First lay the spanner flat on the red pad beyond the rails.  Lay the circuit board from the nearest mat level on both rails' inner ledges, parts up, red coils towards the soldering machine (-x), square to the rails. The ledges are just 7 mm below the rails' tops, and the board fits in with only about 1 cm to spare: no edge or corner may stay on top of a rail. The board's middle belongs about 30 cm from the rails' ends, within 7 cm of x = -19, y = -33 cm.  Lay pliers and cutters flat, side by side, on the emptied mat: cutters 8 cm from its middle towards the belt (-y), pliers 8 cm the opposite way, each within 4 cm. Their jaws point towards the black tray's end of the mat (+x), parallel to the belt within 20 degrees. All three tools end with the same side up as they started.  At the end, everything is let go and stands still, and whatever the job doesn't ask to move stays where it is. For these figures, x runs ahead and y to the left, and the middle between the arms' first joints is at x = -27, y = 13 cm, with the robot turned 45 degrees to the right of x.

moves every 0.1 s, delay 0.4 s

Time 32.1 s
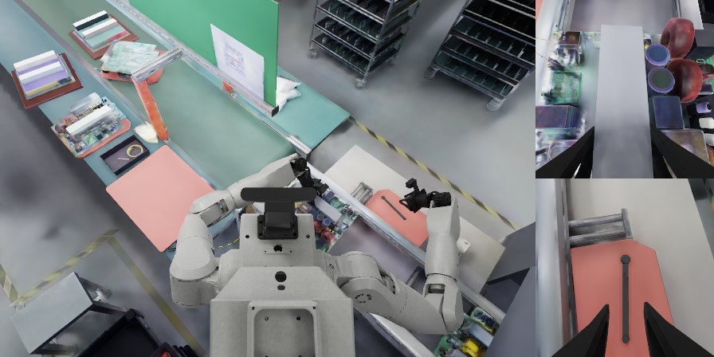C560 R661821408466582547581500558034e641778281 L561819403547575454432498427050e444784370

L522497488
L522500487
L522501485
L522502483
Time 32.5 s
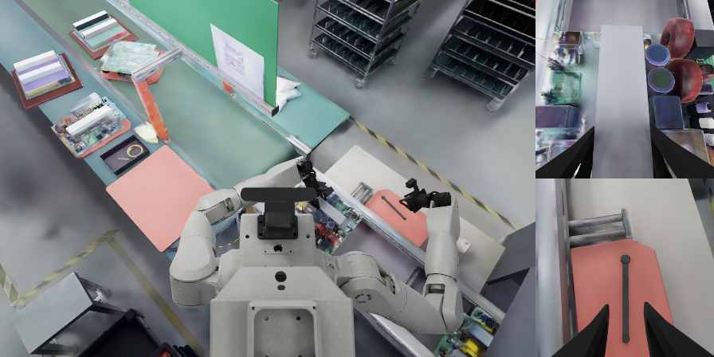C560 R661821408466582547581500558034e641778281 L566823401546575453430497429050e448783371

L522501483
L520500483e514498502
L518498483e512498502
L516496484
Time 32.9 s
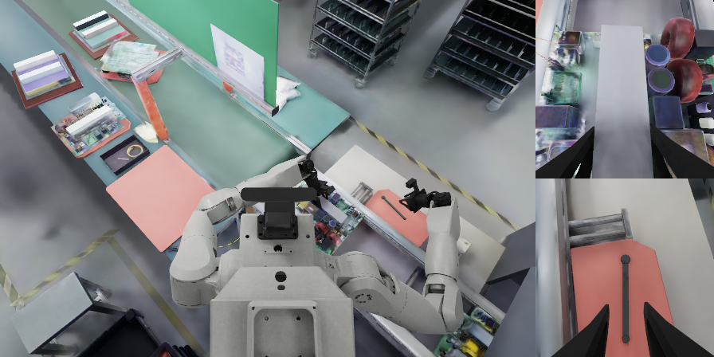C560 R661821408466582547581500558034e641778281 L568823403546575453431498428050e450782372

L514496485499502501490
L514496485
L514496485
L513497487
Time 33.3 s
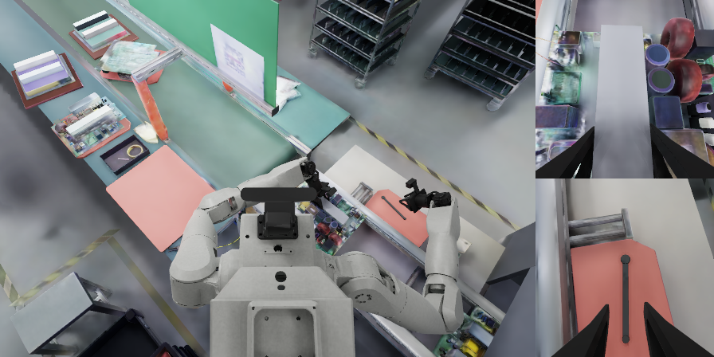C560 R661821408466582547581500558034e641778281 L570825402546575453431498428050e451782372

L509498490
L504498495
hold
L498502501
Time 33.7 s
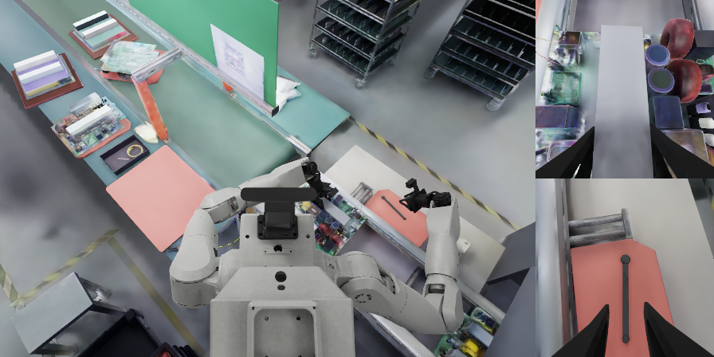C560 R661821408466582547581500558034e641778281 L572824400546575453430497429050e453782372

L499501501
L499501500
hold
hold
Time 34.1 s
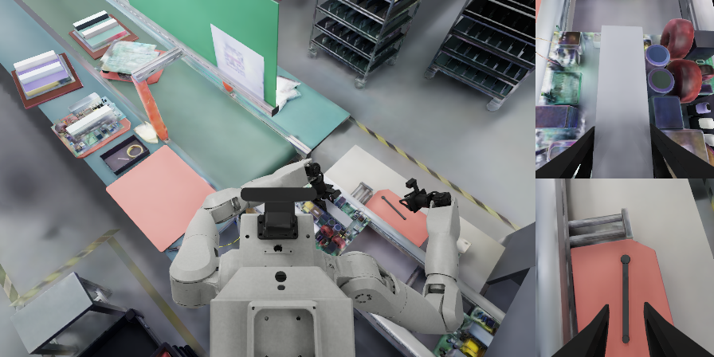C560 R661821408466582547581500558034e641778281 L573823398545575452429497429050e454782372

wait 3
L500502501498500499490
L499505502496500498490
L499508501497500498490
L501509499
L502508497
L502507498
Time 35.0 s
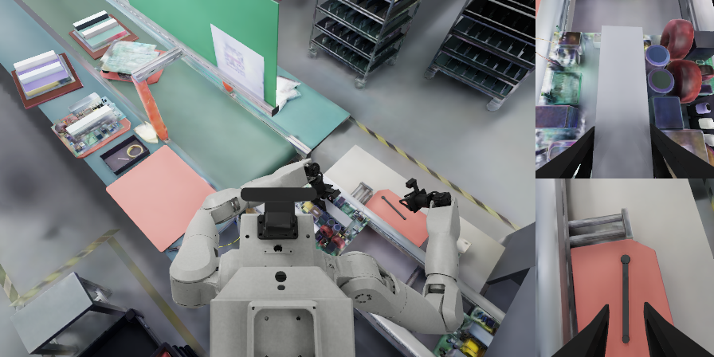C560 R661821408466582547581500558034e641778281 L573824399546574451430496429050e454782372

L502505498
L501507498
L500509498
L500509498
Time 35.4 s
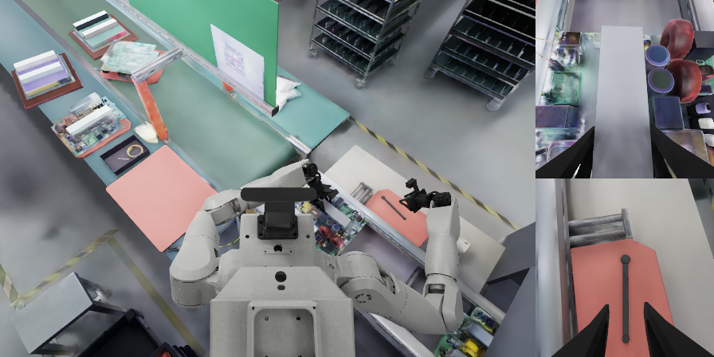C560 R661821408466582547581500558034e641778281 L572827399547573450430496429050e454783371

L500509497
L500508497
L500508498e500498502
L500509498e500498501
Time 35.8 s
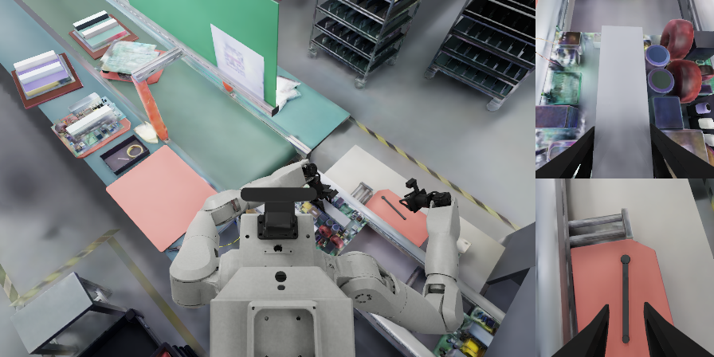C560 R661821408466582547581500558034e641778281 L572827400547572449429497429050e454783371

L500508498
L500508498
L500508498
L500507498
L500507498
L500507498
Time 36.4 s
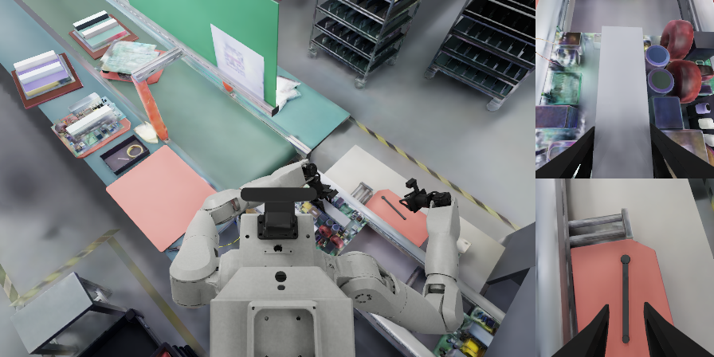C560 R661821408466582547581500558034e641778281 L572827400547572449429496429050e454783371

L500507498
L500507498
L500507498
L500507498
L500507498
L500507498
L500507498500500501514
L500507498500500501509
L500507498500500501508
L492520506505500505500
L488520505502499504500
L490515506502498503500
L495508503
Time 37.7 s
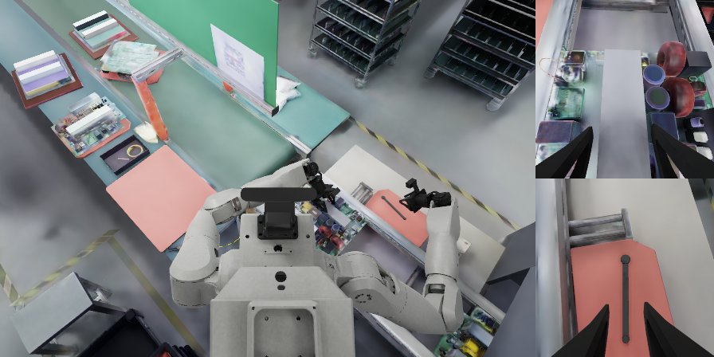C560 R661821408466582547581500558034e641778281 L576822397549568446428497430058e455782372

L499503500
hold
hold
L499487499
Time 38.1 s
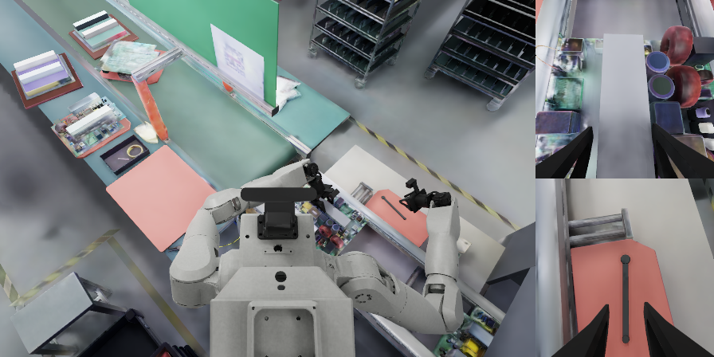C560 R661821408466582547581500558034e641778281 L573826399547572449429497430058e455782372

L498473499
L485460499500497500500
L472453503501492499500
L460470506502488500500
L456493505502487501500
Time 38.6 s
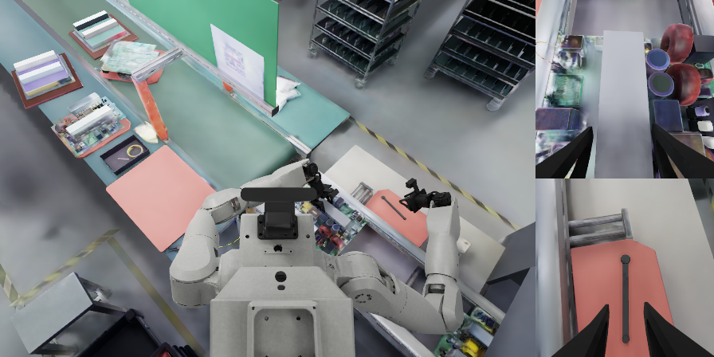C560 R661821408466582547581500558034e641778281 L573825399547572449429496429058e453782372

L458503500501487501500
L459508495500486501500
L459508496501486501500
L464506497501488501500
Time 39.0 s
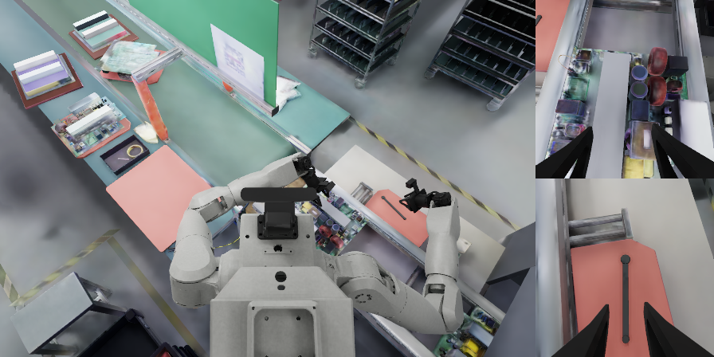C560 R661821408466582547581500558034e641778281 L564808400554573457438499422058e440781372

L464506499500486501495
L463507499500484501495
L470508496500488501500
L468510495499487502500
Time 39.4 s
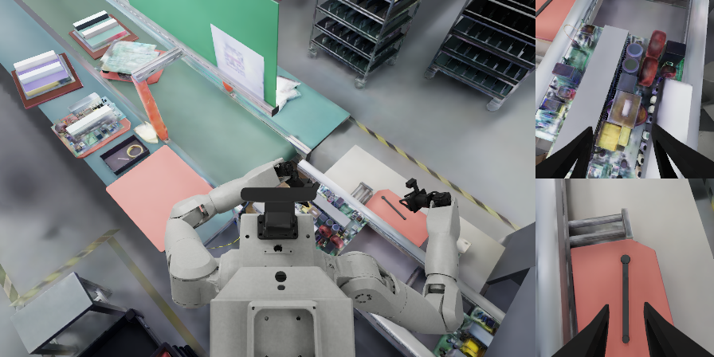C560 R661821408466582547581500558034e641778281 L549810399560574469454500411058e423784364

L466507497499484501500
L474504494499489501500
L470511494498488502492
L467509496499483502492
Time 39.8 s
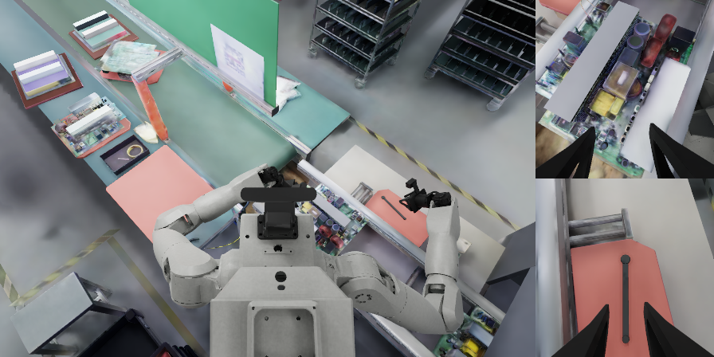C560 R661821408466582547581500558034e641778281 L536812400564575483473501404053e410787354

L477504494499489500500
L475512491498489502500
L473510496498484501500
L468508496499481501500
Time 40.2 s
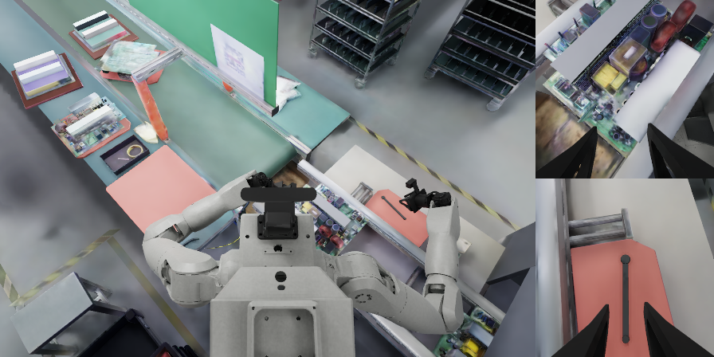C560 R661821408466582547581500558034e641778281 L525813401565576496493502400047e401789344

L467514491497481502500
L470514490497481502500
L472512490497482501500
L463509497499480503500e456463498
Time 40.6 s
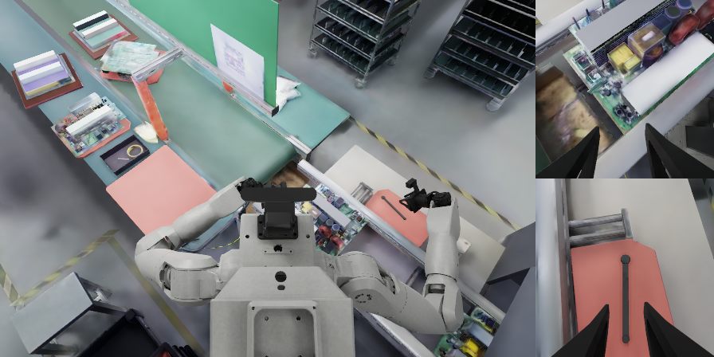C560 R661821408466582547581500558034e641778281 L515814402564576511514502401045e395791332

L455502511502476504500e465472490
L460506503500476503500e476484481
L466510495498478502500
L472513490497480501500
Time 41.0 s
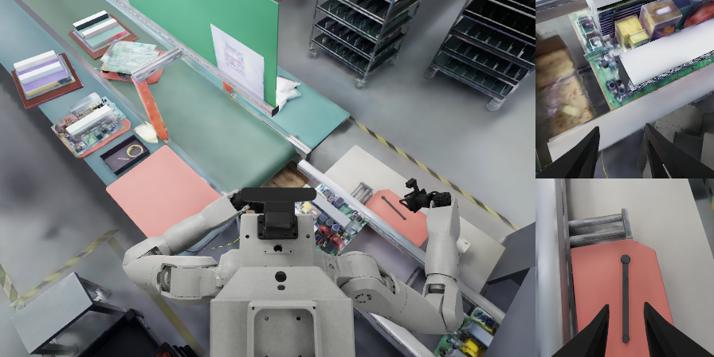C560 R661821408466582547581500558034e641778281 L506821396560577521537496407045e386789322

L474515490496479501500
L475514490496478501500e498504475
L477514489496480500500e496500480
L478511492497482500500
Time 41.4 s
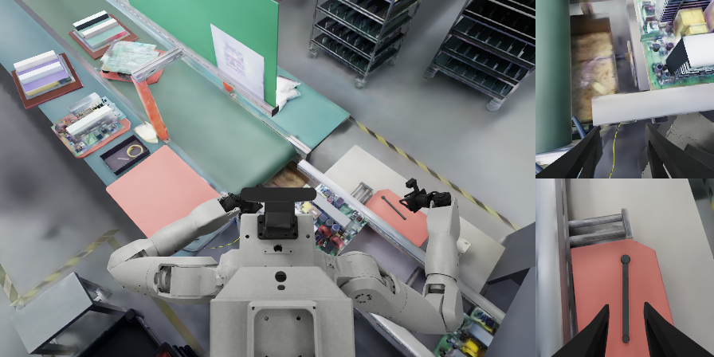C560 R661821408466582547581500558034e641778281 L491820402547579541564501423045e378783316

L474507501500480502500
L480511494498481500500e501503485
L486513489496483498500e500501489
L488506495498490500500
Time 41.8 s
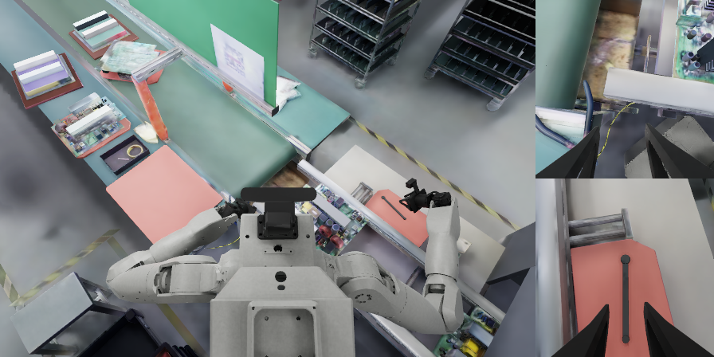C560 R661821408466582547581500558034e641778281 L481825399532581549584499446045e379786306

L484501503501490501500
L488505498499489500500e500501495
L489508495498489500500e501501495
L494505497499494500500
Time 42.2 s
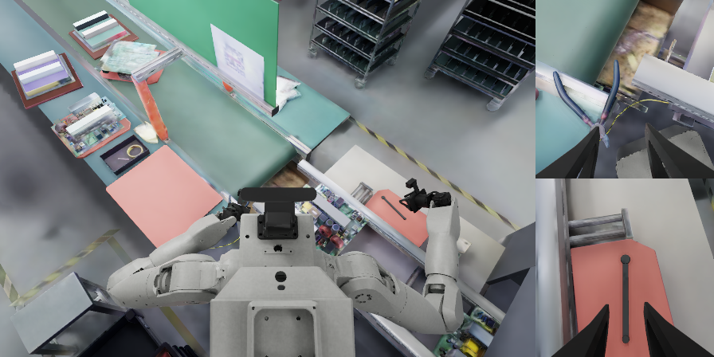C560 R661821408466582547581500558034e641778281 L473829398518583554595499469045e380788300

L496505499
L498508497e496496501
L498510496499499500500e493493504
L493507501
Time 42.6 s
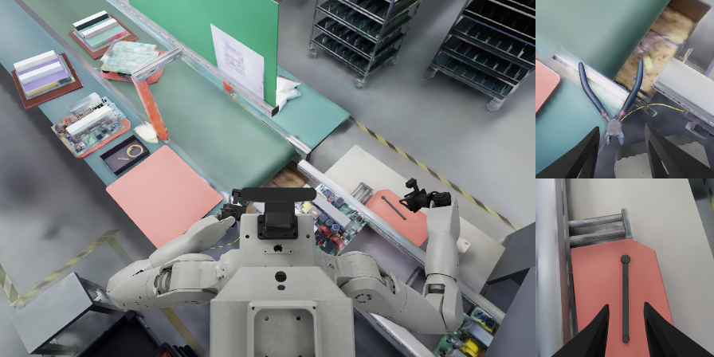C560 R661821408466582547581500558034e641778281 L468829399510582556598500483045e380789299

L492502506501498500500
L495503503
L498503500
L498502500
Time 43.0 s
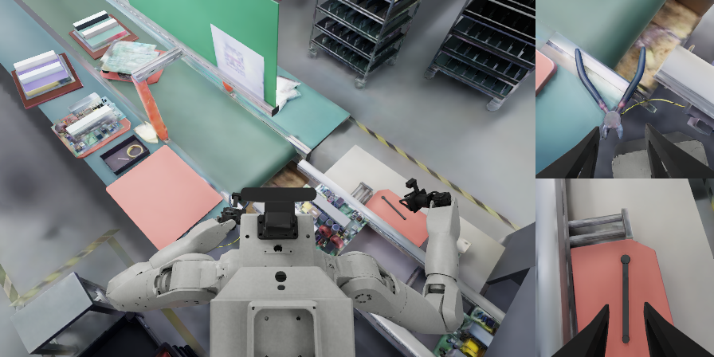C560 R661821408466582547581500558034e641778281 L467834396509584554599500484045e380789297

hold
hold
L497509503500499500500
L495517505
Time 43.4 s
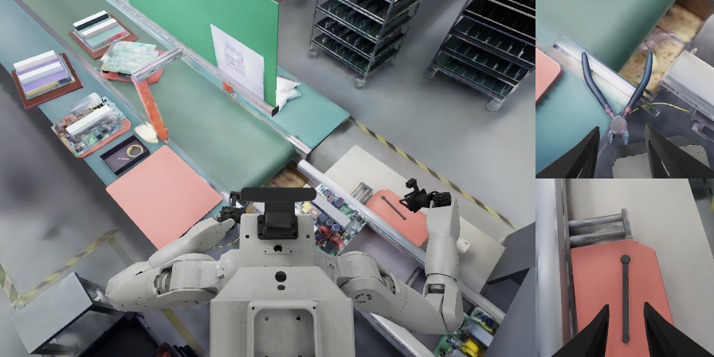C560 R661821408466582547581500558034e641778281 L466834398508583555599500486045e380788297

L495515505500498501500
L499513501
L501512500
L501511499
L500510500e507506492
L501508501e508507492
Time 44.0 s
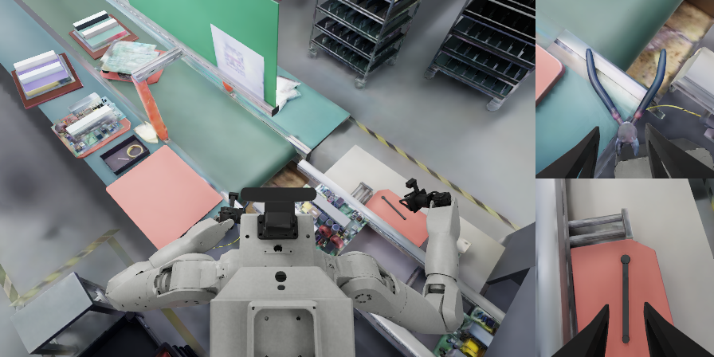C560 R661821408466582547581500558034e641778281 L464839399506583555599501488045e380789297

L503510497
L502508496
L500506498
L500507499
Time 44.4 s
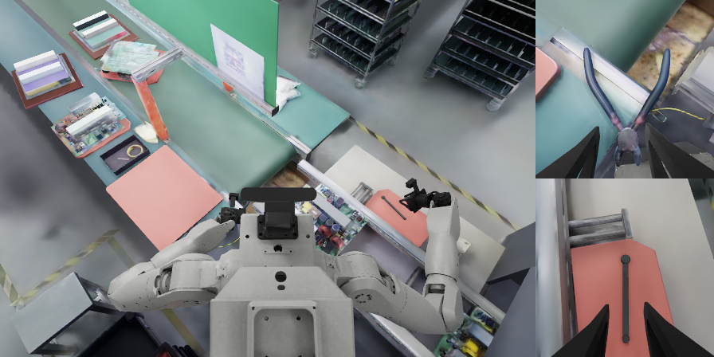C560 R661821408466582547581500558034e641778281 L464842401506582557599501488045e381790296

L500505499500500500460e504504494
L500503499500500500460e504503494
L501502497499500500470
L500502498499500500477
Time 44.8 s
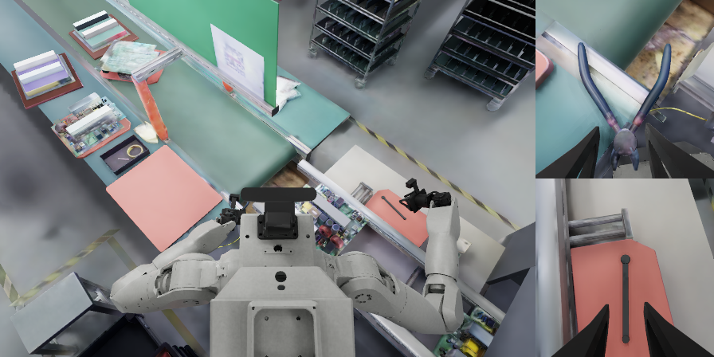C560 R661821408466582547581500558034e641778281 L464844400507582556599500488045e383791295

L499502498499501500477
L500502498499501500477
L500501498
hold
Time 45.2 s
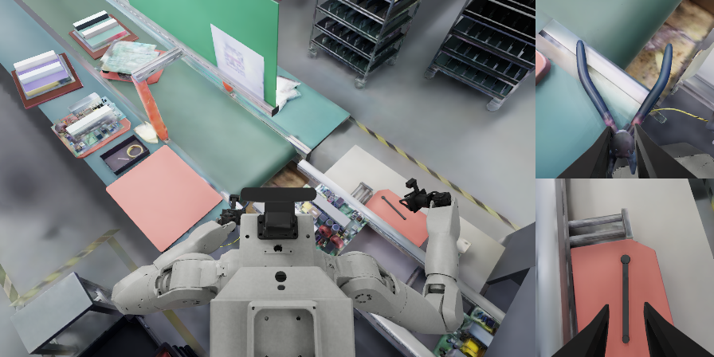C560 R661821408466582547581500558034e641778281 L465845400507582557599500488023e384792294

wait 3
L499494500
L499489500
L496482501
L494473506
L495478508e498498500
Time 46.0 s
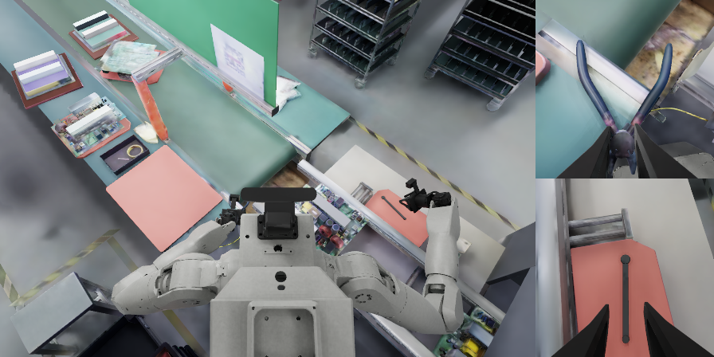C560 R661821408466582547581500558034e641778281 L464845400507582556599500487023e384792294

L498490505e501501498
L501497502
L503497501
L502497501
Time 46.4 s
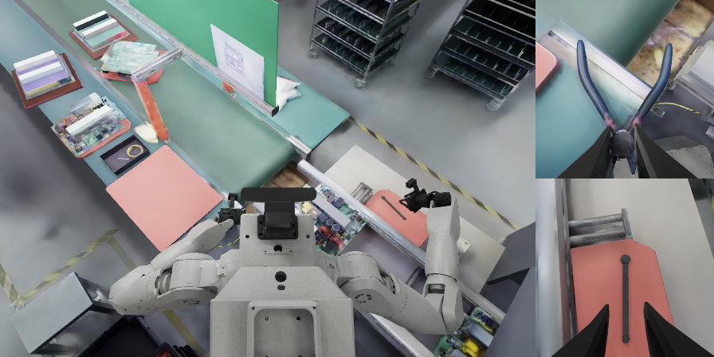C560 R661821408466582547581500558034e641778281 L463840399507584554599499487023e382791294

L501496502
L501496502
L500497502
L500498502
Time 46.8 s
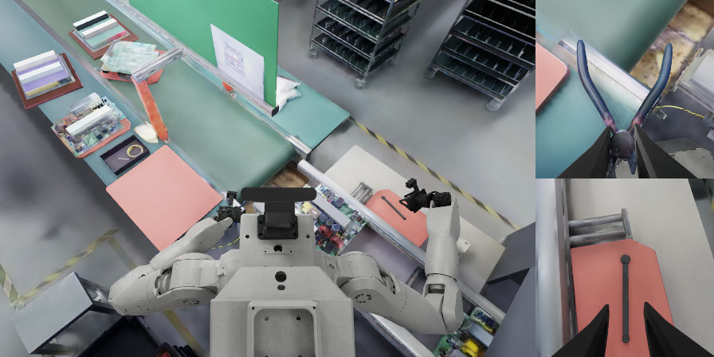C560 R661821408466582547581500558034e641778281 L462839400507584555599500487023e382791294

hold
hold
L496489503500501500490
L493478504500503500490
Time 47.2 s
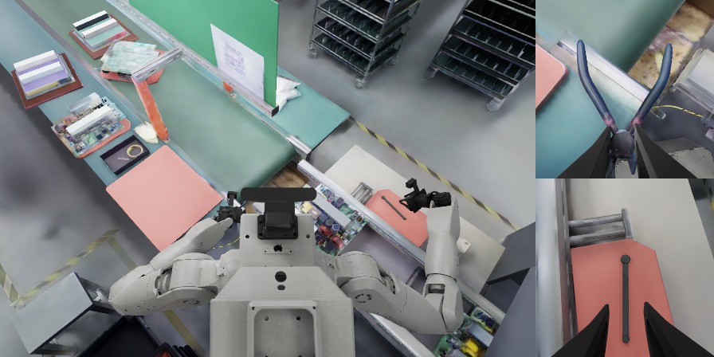C560 R661821408466582547581500558034e641778281 L462838400507583555599500487023e382790294

L483483509500511501490
L474493514500517501490
L465497519499519503490e454446526
L459498521500518504490e457442527
L461496522500521503490e462443526
L459495524500521503490e469447523
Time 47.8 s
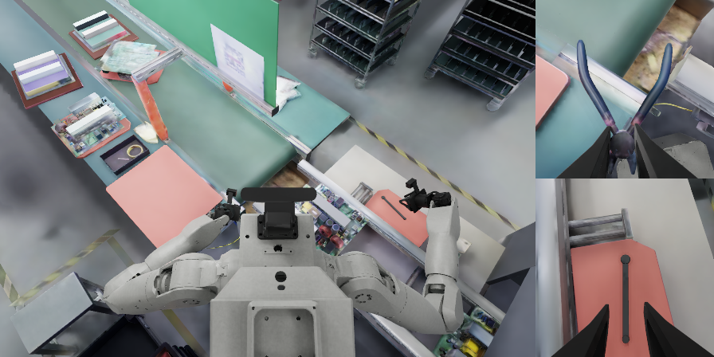C560 R661821408466582547581500558034e641778281 L462833401516583553597497477023e377785296

L457494526500521503490e475453520
L456493529501519503490e482461518
L459493527501519503490
L461492526501519503490
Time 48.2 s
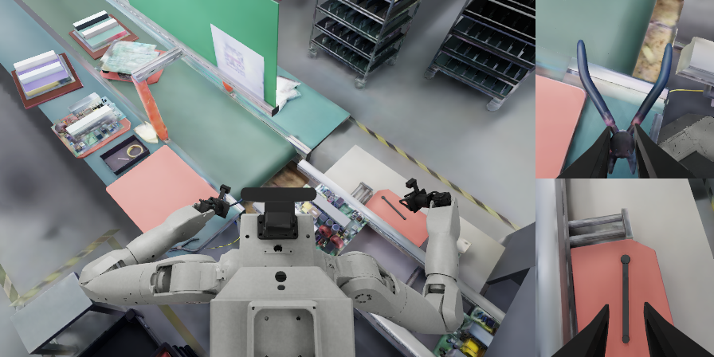C560 R661821408466582547581500558034e641778281 L452834405528584546587497451023e364768303

L464493525501518502490
L466494524501517501490
L467495523501517501490
L467494522500517502490
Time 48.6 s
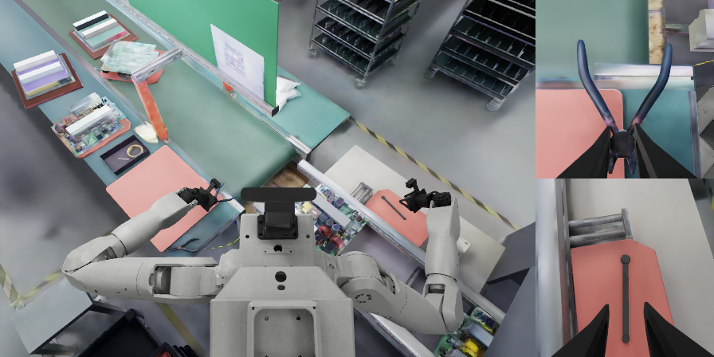C560 R661821408466582547581500558034e641778281 L438833413539585535569499428023e357755310

L468494523500517502490
L470494524501517501490
L472494524501518500490
L472496522501518500490
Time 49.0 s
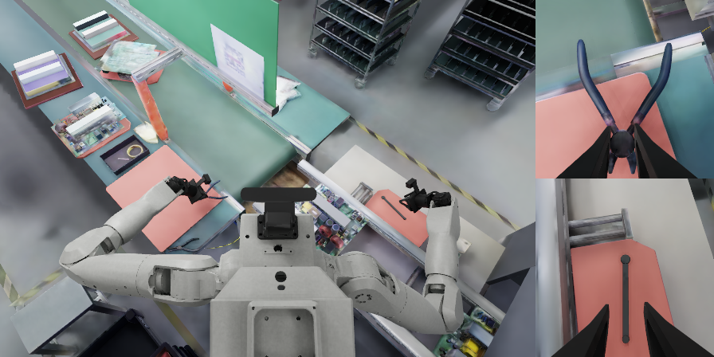C560 R661821408466582547581500558034e641778281 L426833419546586522546499411023e356751315

L472495522501517501490
L473496520500517501490
L474495520500518501490
L475495521501518500490
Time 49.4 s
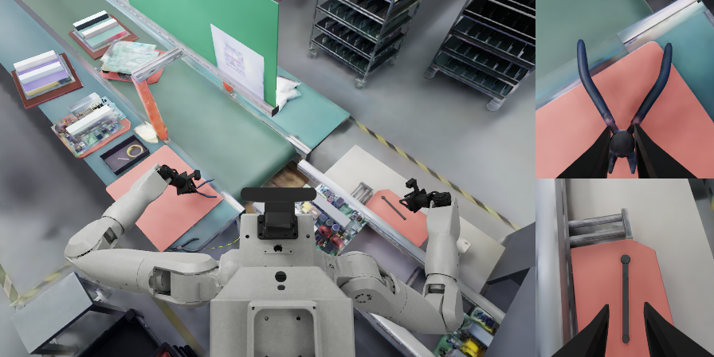C560 R661821408466582547581500558034e641778281 L414832426549587509520499402023e358751322

L476495521501518500490e517510526
L476496520501518501490e518509527
L478498518501518501490
L478496518501518500490
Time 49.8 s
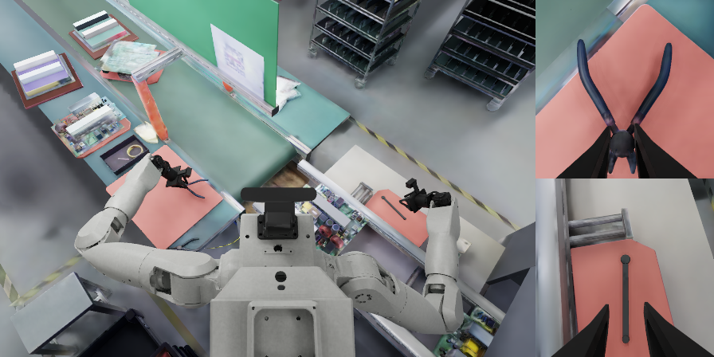C560 R661821408466582547581500558034e641778281 L402832431547588495492499400023e363753331

L480503517501513500490
L485509515500508500490
L489511510500506500490
L492510507500505500490e511497517
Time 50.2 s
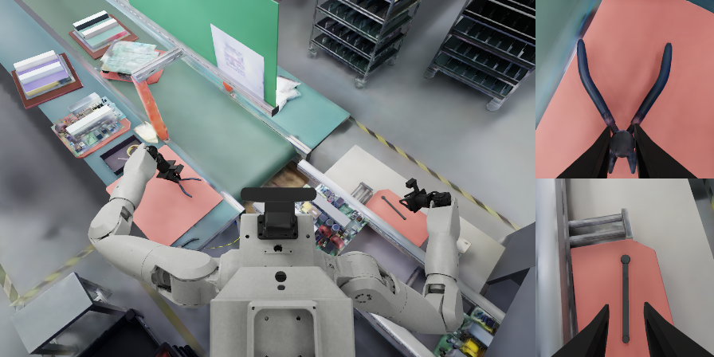C560 R661821408466582547581500558034e641778281 L392831438543589483464500407023e369756341

L494506506500503500490e506493513
L495500508
L496499509
L497503505
